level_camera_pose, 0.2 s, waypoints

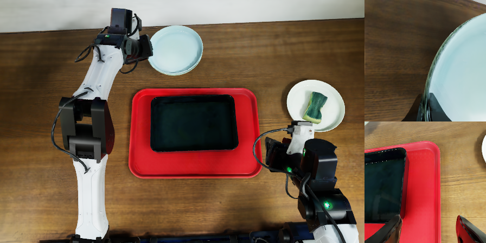R 236 760 239, -16 63 76, 98 22 2, 47. L -128 830 572, 30 82 48, 92 -38 7, 6. Camera 916, -1 93 37, 100 2 0
R559690310484563576598522502047 L468708393530582548592462507006

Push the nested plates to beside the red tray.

R559690310484563576598522502048 L468703393531581550592461506000
